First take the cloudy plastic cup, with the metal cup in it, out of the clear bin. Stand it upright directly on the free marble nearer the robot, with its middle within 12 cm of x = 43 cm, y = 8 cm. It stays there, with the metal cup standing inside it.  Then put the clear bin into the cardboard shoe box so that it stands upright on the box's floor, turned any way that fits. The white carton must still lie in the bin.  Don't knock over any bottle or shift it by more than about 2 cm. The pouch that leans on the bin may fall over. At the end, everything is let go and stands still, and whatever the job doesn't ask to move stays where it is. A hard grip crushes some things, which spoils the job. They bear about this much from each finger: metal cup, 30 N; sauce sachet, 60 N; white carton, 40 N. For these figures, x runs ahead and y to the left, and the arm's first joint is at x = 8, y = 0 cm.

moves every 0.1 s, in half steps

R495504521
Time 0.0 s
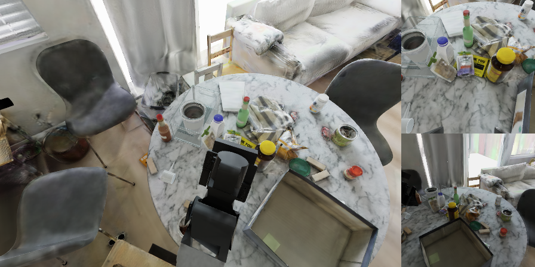C557 R518632299527566570594498466073

R490510541502498500500
R486518569504498501492
R482530586503500503492
R483536592503502505500
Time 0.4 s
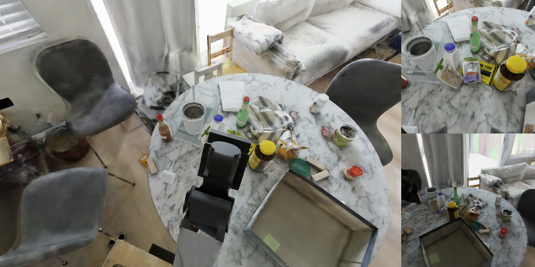C557 R515633308524564573595500469064

R485534593503504503496
R488528596506504501494
R488526598508504502500
R491522574506504501500
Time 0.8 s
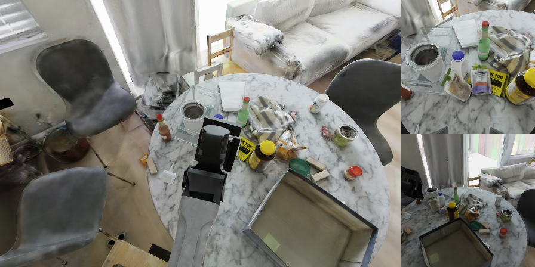C557 R512637322522562575595502470059

R491526574504504501495
R488526577504504501495
R483532592503504503500
R486534571
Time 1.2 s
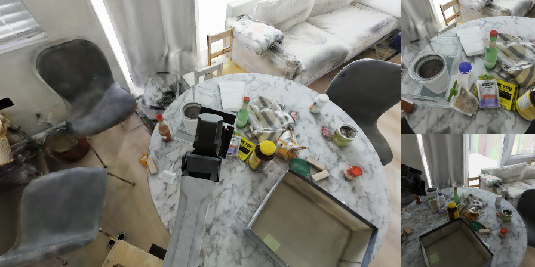C557 R510638334522559577596503471053

R486538569501504502495
R487536573501504502495
R483536591503502503500
R485536573
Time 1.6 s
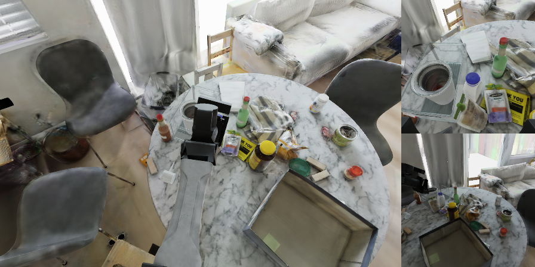C557 R508640343521557579596505471047

R485542564500502502495
R487540556500504502495
R486538560
R485540554
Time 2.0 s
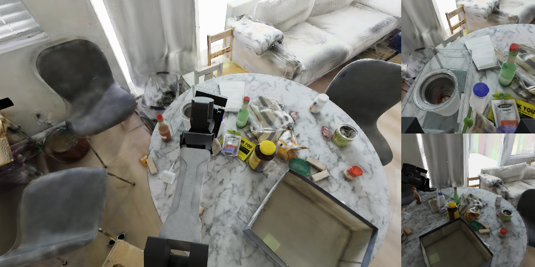C557 R505642354520555581596506472042

R488542544496502501500
R493540529
R494538525
R495538523495504503500
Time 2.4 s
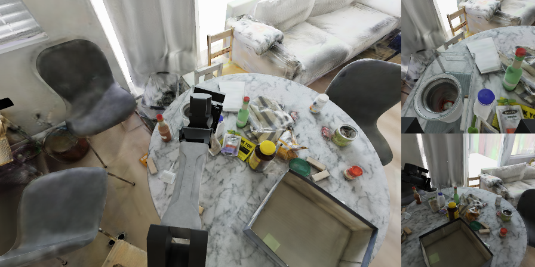C557 R505643358520554582596506473042

R492540525495502503500
R491544522493502503500
R491546522493502503500
R488546524493502503500
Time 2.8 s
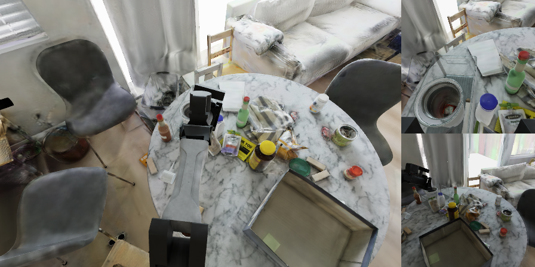C557 R504643361519553582596507473042

R490544516494502501500
R493542513494502501500
R494540509492502500500
R496540507492502500500
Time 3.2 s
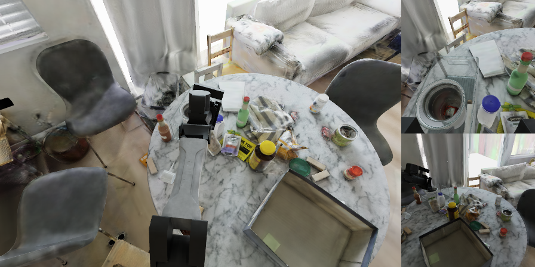C557 R504643362519553583596508473042

R496540507492504500500
R497542505491504502500
R495540503491502502500
R498526501494502501500
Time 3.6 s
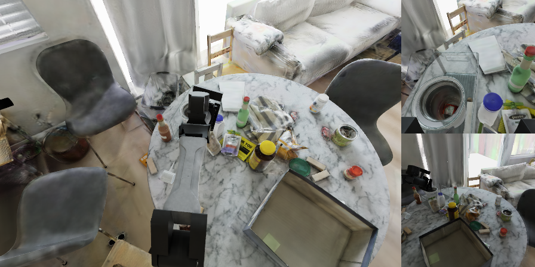C557 R503647363520555581596507472042

R500508498
hold
R501498496
R500496498
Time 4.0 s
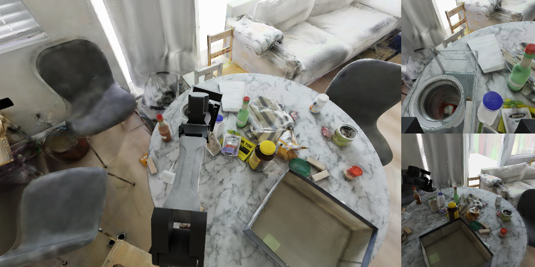C557 R503649363520556580596507471042

R499496498
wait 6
R499504512
R500508529500504500500
R501514549500506500496
R500532553496508501500
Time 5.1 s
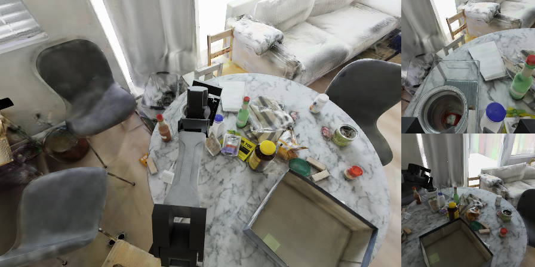C557 R503645369522552582595508470038

R499546539491508502500
R502550527489508502500
R503544521489508502500
R505534524494506501500
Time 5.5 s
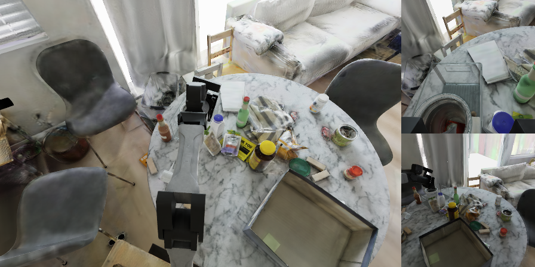C557 R503648375524554581594508467036

R504530519494506501500
R502532511494504501500
R500534510492504500500
R500534510492504500500
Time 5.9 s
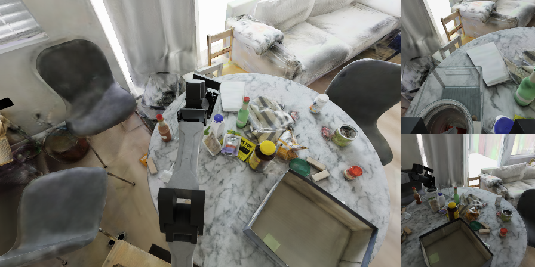C557 R503648378526554580593508465036

R501536515494504501500
R501538513494504501500
R502536509492502500500
R503534505492502500500
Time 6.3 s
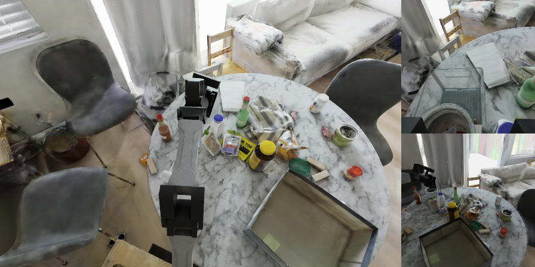C557 R503649380527554580593508464036

R501530502494502501500
R502530499494500501500
R500530500494500501500
R500530500494500501500
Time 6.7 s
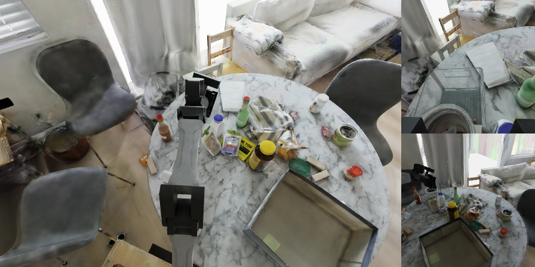C557 R503650380527554580593507463036

R500528500
R500522500
R500510500
hold
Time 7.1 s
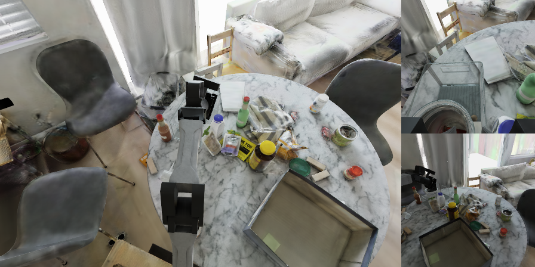C557 R503654380527557578593506463036

R500494500
R502494500
R500494500
R500494500
R500494500
R502494500
R500494500
R500494500
R500494500
R501508506
R502520511
R502534517
R501544521
R502550519
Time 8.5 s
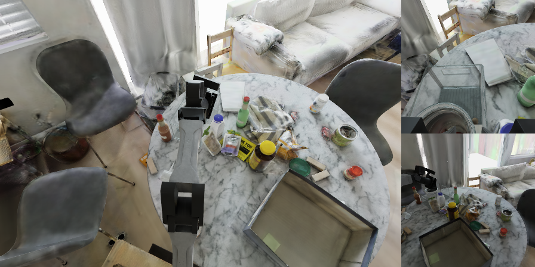C557 R503654381527555579593507463036

R502558517
R501558513
R501552513
R502548511
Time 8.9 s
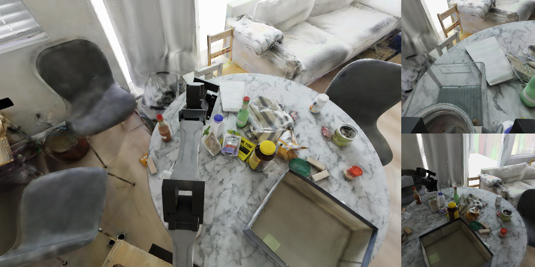C557 R503657383527555579593507463036

R502550509
R502552509
R503556507
R500554508
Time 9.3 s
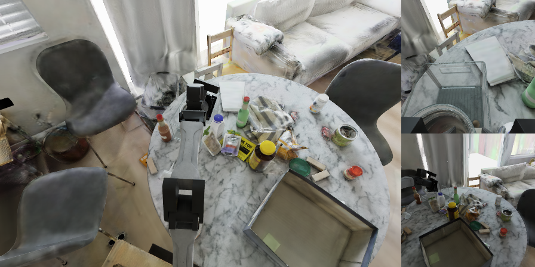C557 R503659383527555579593507463036

R501550506
R501544504
R501540502
R501538502
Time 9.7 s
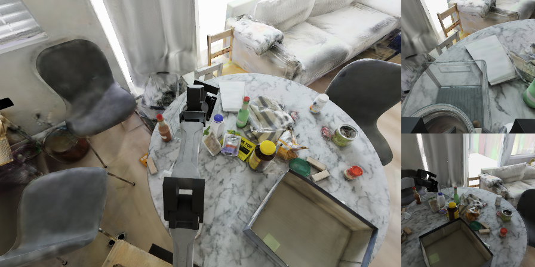C557 R503661384527555579593507463036

R501538502
R501536502
R502536500496500499493
R500528498496500499493
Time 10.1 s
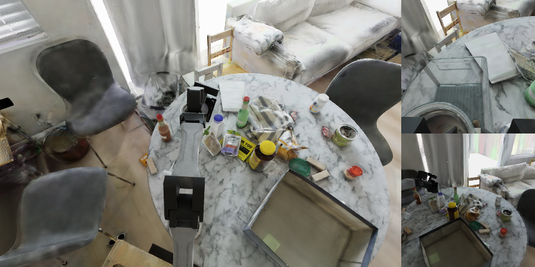C557 R503664384527556579593507463030

R500514500498500500485
R502502500500500500485
R504502499500500500486
R502500499500500500492
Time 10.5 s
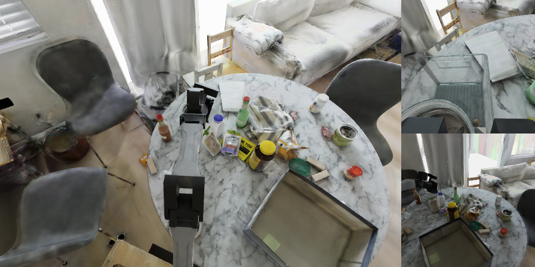C557 R503665384527556579593507463014

R502500499500500500494
R500500498500500500493
hold
hold
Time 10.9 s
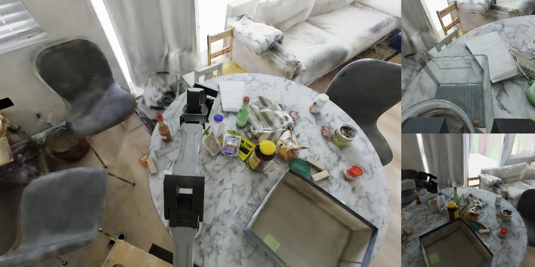C557 R503665384527555579593507463013

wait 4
R501502496
R501500496
R499502496
R499500496
hold
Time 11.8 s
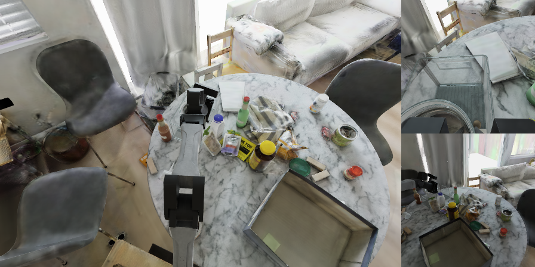C557 R503665385527555579593508463013

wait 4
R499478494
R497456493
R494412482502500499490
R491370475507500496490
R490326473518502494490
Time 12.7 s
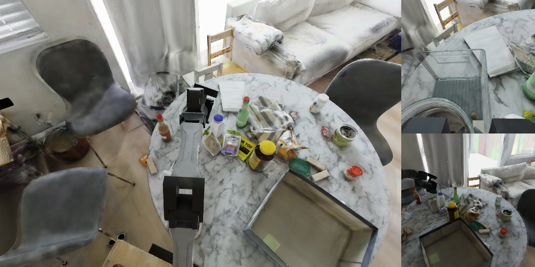C557 R503665380527560575593505463010

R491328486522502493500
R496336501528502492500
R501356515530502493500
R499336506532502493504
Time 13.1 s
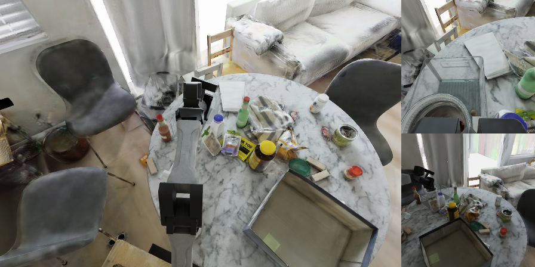C557 R502655378528559576593505462000

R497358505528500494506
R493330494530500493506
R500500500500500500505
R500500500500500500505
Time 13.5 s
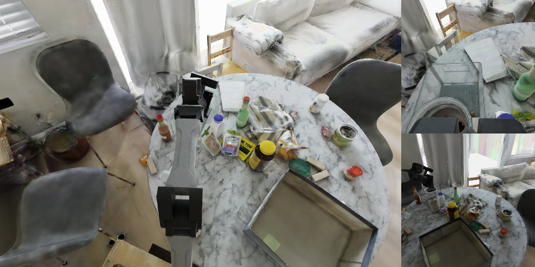C557 R502649377528557577592505462001

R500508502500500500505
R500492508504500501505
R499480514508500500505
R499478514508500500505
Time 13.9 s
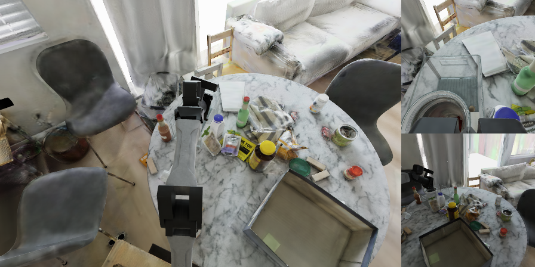C557 R502653375528561574592503462001

R499478514508500500505
R501478515508500500536
R501478515508500500536
R501478515508500500522
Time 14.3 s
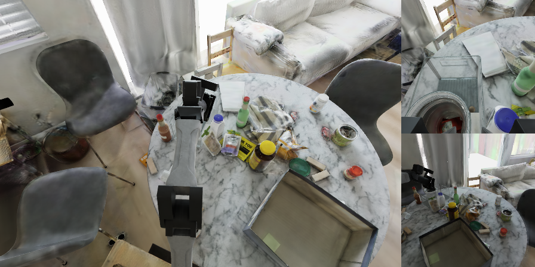C557 R502652376528560575592504462038

R499482514508500500500
R500492510
R501500506
R501500506
R501500506
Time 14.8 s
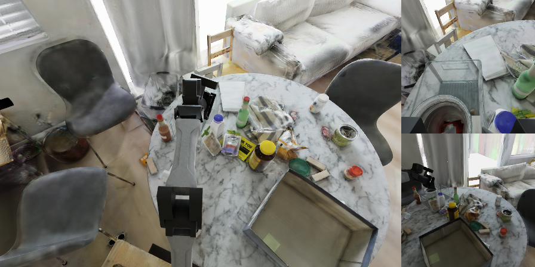C557 R502650377528559576592504462037

R501500515504496501500
R501498521506494501500
R499496522508490502500
R496494518506490501500
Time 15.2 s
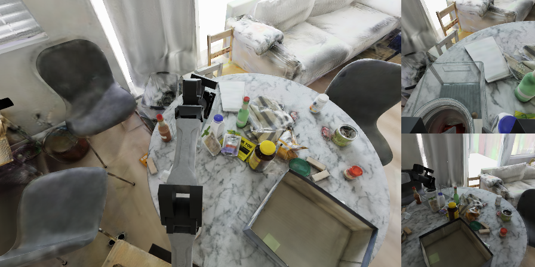C557 R501651379527557577593505463037

R496490518506488501500
R500490518506488501500
R501490521506488501500
R505492515504490501500
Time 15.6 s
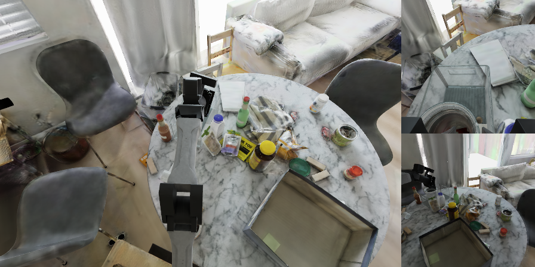C557 R500651382524556580594507467037

R506494510504492501500
R506496501502494500500
R506496501
R504498499
